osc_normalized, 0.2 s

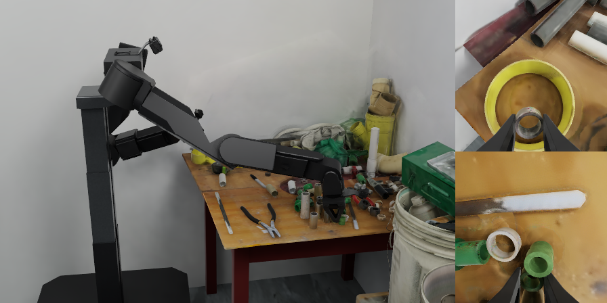R 639 -301 20, 19 9 -98, -33 -93 -15, 20. L 262 307 78, 49 53 -69, 74 -68 0, 24. Camera 84 -1758 797, 13 93 -34, 99 -14 0

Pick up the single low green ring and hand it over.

[0.000, 0.008, 0.023, 0.000, 0.000, 0.000, 0.71, 0.008, 0.000, -0.026, -0.033, 0.016, 0.003, 0.62]
